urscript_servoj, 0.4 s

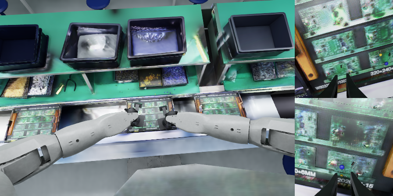R joints -29 -35 86 86 -104 -25 -47, 352 -67 19, 7 10 -99, 14 -99 -9, 19. L joints 32 39 -85 -89 101 33 -44, 377 99 45, 6 -10 -99, -26 -96 8, 12. Torso joints -44. Base. Head -6 68. Camera 166 53 944, 38 -3 -92, -9 -100 0
servoj([-0.5104, -0.6130, 1.5052, 1.5031, -1.8222, -0.4330, -0.8248]) # right
rq_move(202) # right
servoj([0.5520, 0.6808, -1.4845, -1.5476, 1.7635, 0.5832, -0.7689]) # left
rq_move(220) # left
set_torso([-0.044])
set_base([0.000, 0.000, 0.0000])
set_head([-0.0985, 1.1848])

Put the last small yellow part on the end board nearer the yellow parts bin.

servoj([-0.5104, -0.6135, 1.5052, 1.5088, -1.8257, -0.4330, -0.8327]) # right
rq_move(205) # right
rq_move(221) # left
set_base([0.000, 0.000, -0.0005])
